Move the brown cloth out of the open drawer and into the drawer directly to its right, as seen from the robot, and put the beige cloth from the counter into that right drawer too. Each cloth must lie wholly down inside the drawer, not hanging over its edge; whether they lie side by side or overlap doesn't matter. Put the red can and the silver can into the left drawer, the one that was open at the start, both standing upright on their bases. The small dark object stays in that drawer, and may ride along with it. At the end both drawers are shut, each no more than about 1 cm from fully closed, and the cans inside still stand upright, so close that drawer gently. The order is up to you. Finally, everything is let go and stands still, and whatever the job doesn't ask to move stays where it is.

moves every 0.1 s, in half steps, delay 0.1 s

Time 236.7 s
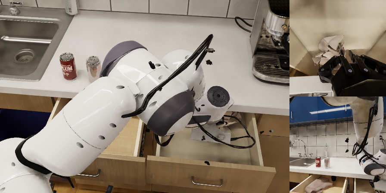C544 R557744460504589545400499510031e502609370

R507494499
R506494500
R504492502
R501494501
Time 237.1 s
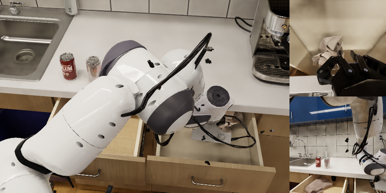C544 R558743460505590544400500510040e501609370

hold
hold
hold
hold
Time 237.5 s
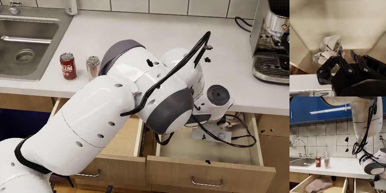C544 R558743460505589544401500511040e501609370

R498478486
R497454473
R488420451
R480394430
